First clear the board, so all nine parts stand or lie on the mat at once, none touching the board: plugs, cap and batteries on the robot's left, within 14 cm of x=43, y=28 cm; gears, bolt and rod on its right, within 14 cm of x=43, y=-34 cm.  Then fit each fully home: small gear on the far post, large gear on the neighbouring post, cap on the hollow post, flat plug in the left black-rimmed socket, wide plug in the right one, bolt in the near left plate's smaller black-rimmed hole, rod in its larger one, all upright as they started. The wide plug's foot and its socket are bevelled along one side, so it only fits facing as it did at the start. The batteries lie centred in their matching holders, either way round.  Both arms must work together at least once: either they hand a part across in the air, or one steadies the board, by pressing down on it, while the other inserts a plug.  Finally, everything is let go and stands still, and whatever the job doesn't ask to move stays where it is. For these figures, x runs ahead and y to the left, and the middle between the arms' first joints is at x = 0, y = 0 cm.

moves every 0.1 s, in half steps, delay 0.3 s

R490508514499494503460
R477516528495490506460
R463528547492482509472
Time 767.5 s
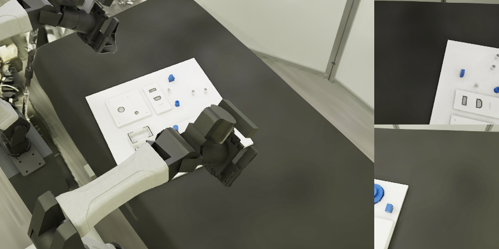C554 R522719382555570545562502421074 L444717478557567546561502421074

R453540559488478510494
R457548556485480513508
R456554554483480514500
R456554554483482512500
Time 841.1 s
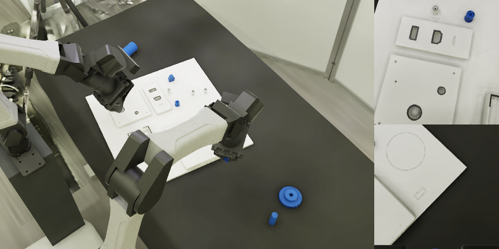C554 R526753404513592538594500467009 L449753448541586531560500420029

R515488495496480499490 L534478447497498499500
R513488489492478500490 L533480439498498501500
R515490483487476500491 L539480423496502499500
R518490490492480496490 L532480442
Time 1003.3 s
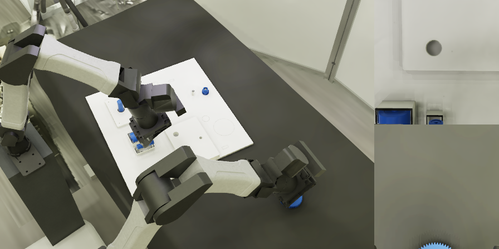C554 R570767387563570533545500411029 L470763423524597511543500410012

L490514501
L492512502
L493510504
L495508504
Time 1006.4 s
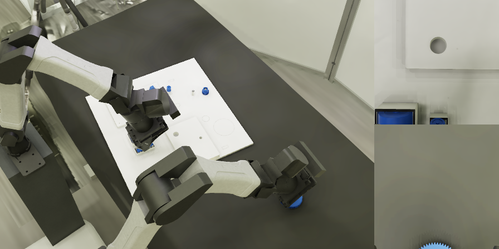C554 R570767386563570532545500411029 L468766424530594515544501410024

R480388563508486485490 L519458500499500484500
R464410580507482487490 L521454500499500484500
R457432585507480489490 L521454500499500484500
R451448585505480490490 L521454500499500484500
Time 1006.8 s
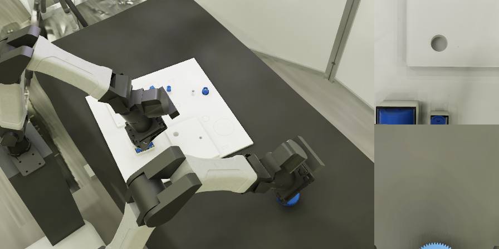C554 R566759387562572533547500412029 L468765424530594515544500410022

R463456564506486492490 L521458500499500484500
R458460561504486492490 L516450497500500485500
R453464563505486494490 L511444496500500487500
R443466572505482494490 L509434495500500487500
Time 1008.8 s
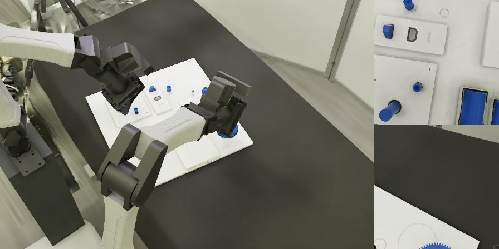C554 R527751434542567561582501443029 L454748444534591524557500418028

R456492566502486499490 L484478555507494487500
R453490565502486499490 L485478553505496488500
R450492568500486500490 L481480558505494488500
R439492580500482500490 L474480571507492487500
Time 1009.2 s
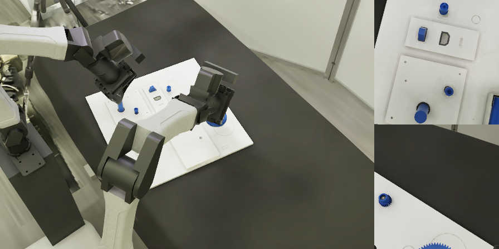C554 R519751443537566565587501450029 L448747453533590527562501421028

R448494567502484499490 L486480555507494487500
R449494564502484499490 L484478555507496489500
R450494566502484499490 L478478564507494489500
R444494574501482497490 L470480577509492489500
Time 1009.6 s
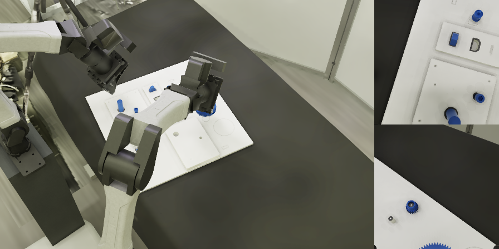C554 R512750452532566568590501457029 L442747462532590530567501426028

R450504560499484498490 L469486581509492489500
R463516541499488498490 L470492579510492491500
R479522526500492500490 L471496574510494491500
R488516521 L484496549506498492500
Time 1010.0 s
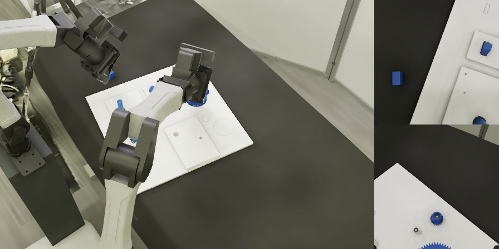C554 R505750461527565571593501463029 L436747472531589534572501430028

R489510518 L495514531505502494500
R490508514 L507526521505502494500
R490506514 L503534518
R490506514 L501532516
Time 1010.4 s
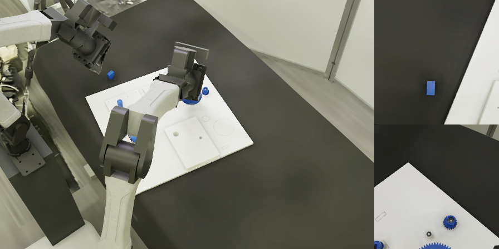C554 R503752464526565571594501466029 L431748482531587539576502435028

R490506514 L501526516
R490504514 L505514517
R492496513 L507510515
R493488511 L509510514
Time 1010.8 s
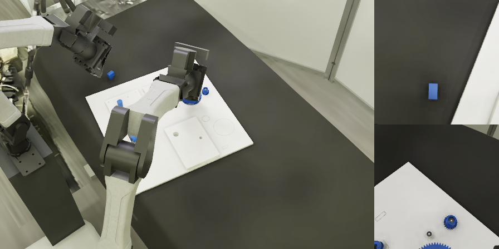C554 R502753464525566571594501466029 L430754483532586539575502434028

R498486507 L508512512
R501492504 L506514513
R501496502 L506512513
L508506512
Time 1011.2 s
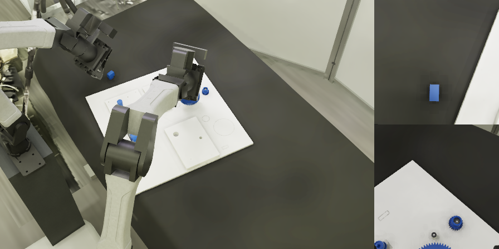C554 R501754465524566571595501468029 L430757484532586539575502434028

L508500512
L509496514
L509496514
L509496514
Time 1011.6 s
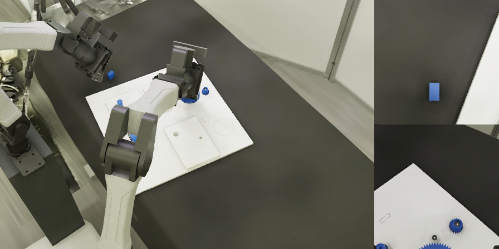C554 R501753466524565572595501468029 L430760483532587539575502434028

L506496511
L505496509
L506494506
L506494505
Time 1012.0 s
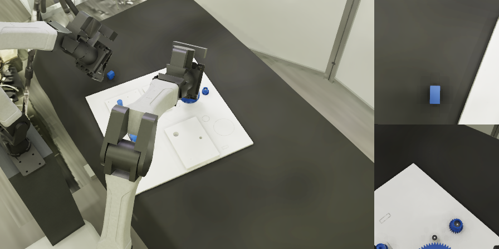C554 R501753466524565572595501468029 L430760484532586539575502434028

L506494505
L504494505
L504494505
L504494505
L504494505
L504494505
L504494505
L503494503
L503496501
hold
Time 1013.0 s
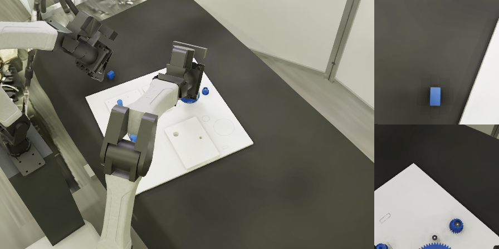C554 R501753466524565572595501468029 L430760485533586539575501434028

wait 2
R505500517 L510500512
R509500537 L519500521
R512508544 L530504535
R509520537 L530508537500502500500
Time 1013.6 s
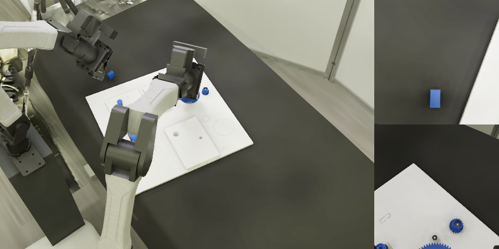C554 R501753466524565572595501468029 L431759485533586540575501434028

R506526525 L527510533
R504522513 L514506519
R502520506 L509514510
R501518502 L506518506
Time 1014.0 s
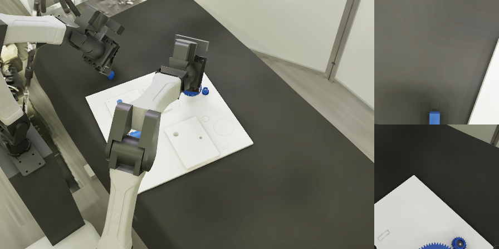C554 R503753473524564573595501468029 L436760491534585540575501434028

R501520502 L504524507
R501524502 L501524504
R500524500 L500518500
R499524496 L497518497
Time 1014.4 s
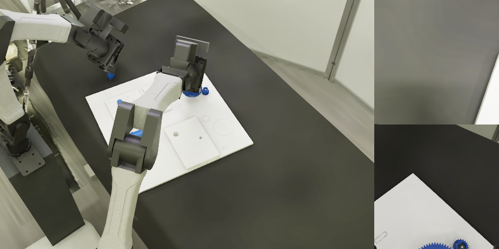C554 R503756474524565572595501468029 L438761494534585540575501434028

R499522496 L497520497
R499520496 L494528494
R499520496 L491530490495502504500
R499520496 L487528485493502504500
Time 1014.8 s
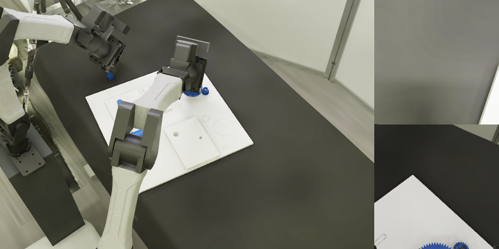C554 R503756475524564573595501468029 L439763495535584541575501434028

R498520494 L484526484494502506500
R498516494 L484524484494500506500
R498512494 L484524484494500506500
R498510494 L484524484495500504500
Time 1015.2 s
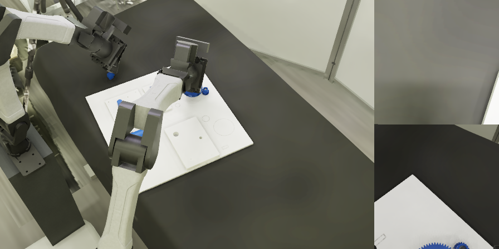C554 R504757475524564573595501468029 L440764496536584541574501433028

R498508494 L487522485495500504500
R499506496 L490516488
L494506495
L497504497
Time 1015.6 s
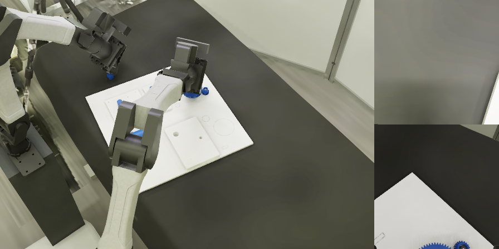C554 R503758474524565572595501468029 L439765495535585540574501433028

L497502497
hold
hold
hold
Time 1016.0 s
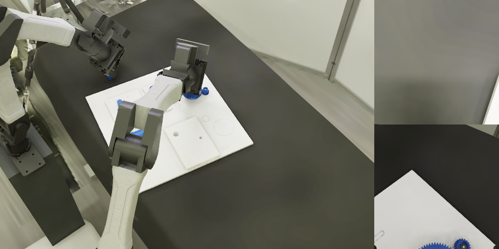C554 R503759474524565572595501468029 L438767494534585539574501433028

R500504500 L500498500500500500473
R500508500 L500498500500500500473
R499512498498500501490 L500498500500500500487
R499514498 L500498500500500500491
R499516498496500501490 L500498500500500500491
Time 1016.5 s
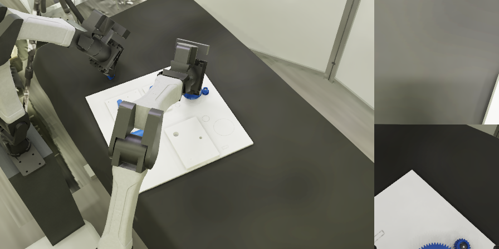C554 R503759474524565572595501468029 L438767494534585539574501433012

R499516498 L500498500500500500491
R500512500
R500510500
R500510500
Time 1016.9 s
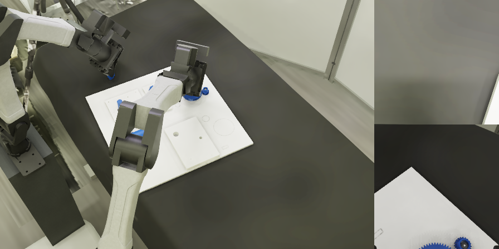C554 R503760474524566571595501468029 L438767494534585539574501433010

R500510500
R500510500
R500510500
R501510502
R501510502
R501508504
R502508506500500500490
R502508506
R502508506502500499490
R502508506
R501508504
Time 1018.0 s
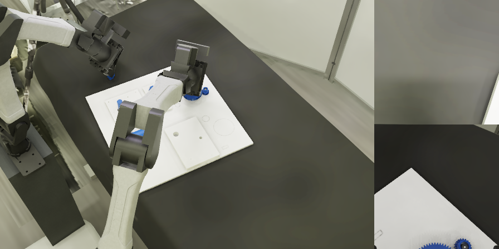C554 R503760474524566572595501468029 L438767494534586539574501433010

R501508502500500500490
R501504502
hold
R501490502502500499490
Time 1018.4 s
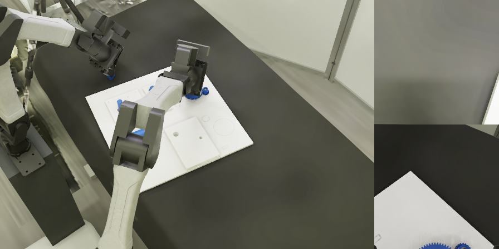C554 R504761476524564573595500468029 L438767494534586539574501433010

R501484504
R501484504504500499490
R501484504
R501482504
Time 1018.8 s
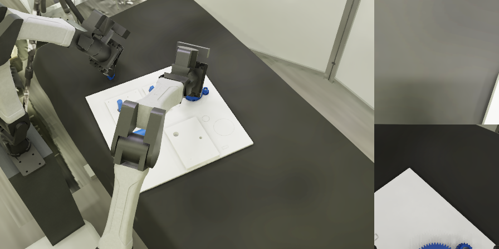C554 R504763476524565572595500468029 L438767494534586539574501433010

R501480504
R501480504
R501482504
R501484504
R501486502
R503488501
R501490502
R500494500502500499490
R499498498
R499502498500500500490
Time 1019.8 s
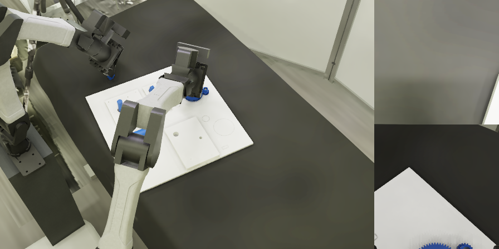C554 R504764476524565572595500468029 L438767494534586539574501433010

R499504498
R499506498498500501490
R499510496
R499512496
R499510496
R499508496
R499508496
R499508496
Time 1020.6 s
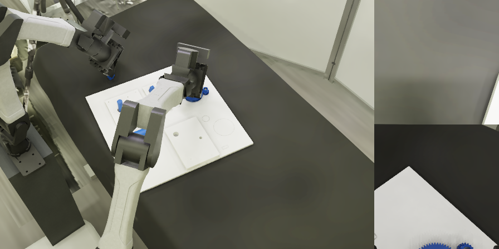C554 R504764476524565572595500468029 L438767494534586539574501433010

R499508496
R499508496
R499508496
R499508496
R499506496
R499506496
R499506496
R499506496
R499506496
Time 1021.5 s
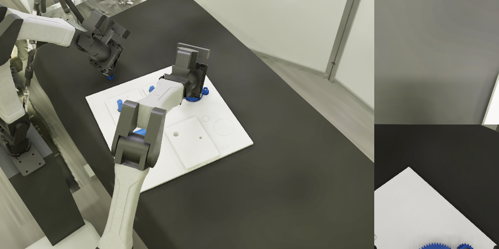C554 R504764476524565572595500468029 L438767494534586539574501433010

R499500496
R499494496
R499492498500500500521
R499492498500500500521
R499486498500500500520
R501474502
R502462506506500498500
R503452510510500497500
R503440510511500496500
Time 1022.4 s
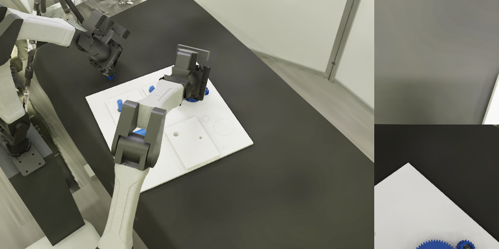C554 R504766475524566571595500468050 L438767494534586539574501433010

R504430511513500496500
R498412494513500496500
R493394479513500496500
R484386457506500498500 L501494502
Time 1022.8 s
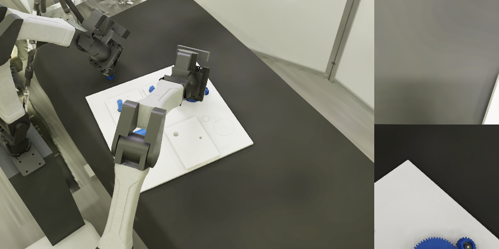C554 R504766475524566571595500468050 L438767494534586539574501433010

R477382446498498501500 L503488503503500497491
R476386449498498501500 L504486505
R473404448496496501460 L504480505507500496491
R469422441492496502460 L506478505507500496491
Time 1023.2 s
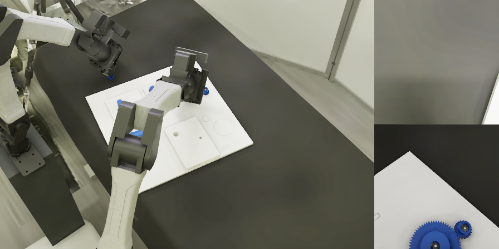C554 R502763468523570568595500468050 L438767494534586539574501433010

R464436432489496504464 L506476506506500494491
R474438458496496501486 L504482505505500496491
R476436457496496501500 L503472503
R473436448494496502500 L503460501
